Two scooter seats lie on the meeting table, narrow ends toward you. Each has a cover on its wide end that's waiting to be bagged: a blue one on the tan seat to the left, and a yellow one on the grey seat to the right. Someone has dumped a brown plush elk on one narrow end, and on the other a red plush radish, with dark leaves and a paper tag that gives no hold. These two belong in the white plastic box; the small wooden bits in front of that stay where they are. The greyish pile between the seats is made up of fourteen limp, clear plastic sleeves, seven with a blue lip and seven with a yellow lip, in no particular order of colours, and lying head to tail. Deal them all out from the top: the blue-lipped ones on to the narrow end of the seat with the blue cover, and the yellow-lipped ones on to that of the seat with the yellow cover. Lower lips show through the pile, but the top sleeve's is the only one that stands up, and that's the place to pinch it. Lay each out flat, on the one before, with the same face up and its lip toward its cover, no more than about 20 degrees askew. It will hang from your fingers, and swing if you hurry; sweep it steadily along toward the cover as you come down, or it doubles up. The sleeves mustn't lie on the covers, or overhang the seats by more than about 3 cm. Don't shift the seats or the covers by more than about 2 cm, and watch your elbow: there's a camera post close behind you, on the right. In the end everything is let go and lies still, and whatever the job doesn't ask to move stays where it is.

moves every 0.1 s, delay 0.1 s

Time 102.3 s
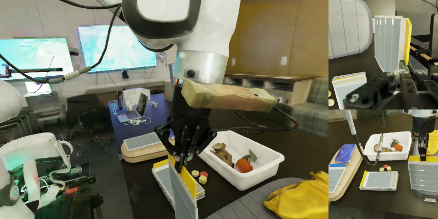C518 R506554321480598494408479468004e412436325

R553539497500498495496
R554539502500499495496
R555538506500500495496
R556538509499501494496
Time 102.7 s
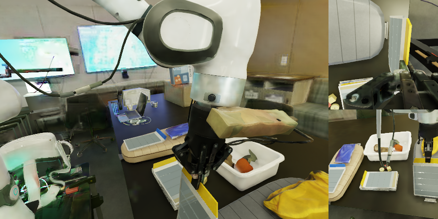C518 R515563320482598496408482464004e422440320

R555539510499502494496
R555540510499502494496
R554541509499502494496
R554541509498502494496
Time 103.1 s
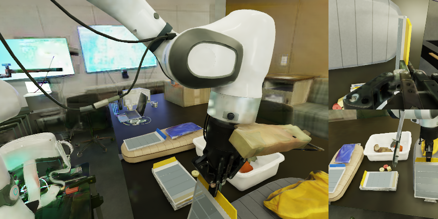C518 R525572324485599497408485463004e432446317

R554542509498503494496
R554543510498503494496
R555543510499502494496
R554544510499502494496
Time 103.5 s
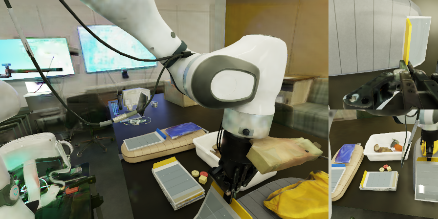C518 R535581328488599499408488464004e442453315

R554545510499502493496
R554546510498502493496
R554547510498502493496
R554547511498502493496
